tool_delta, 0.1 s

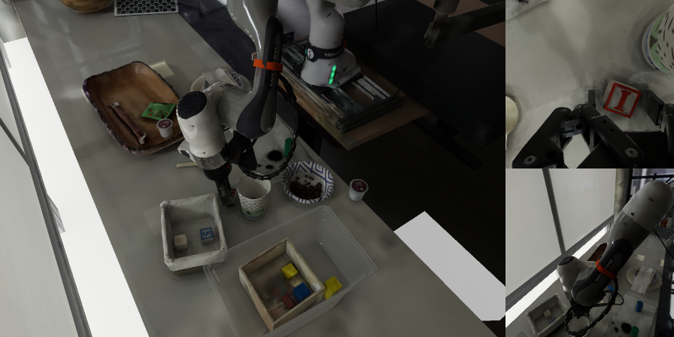R -69 853 636, 17 98 3, 18 0 -98, 57. Camera 871, 0 76 65, 100 0 0

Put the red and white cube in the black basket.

R501502501500500499460
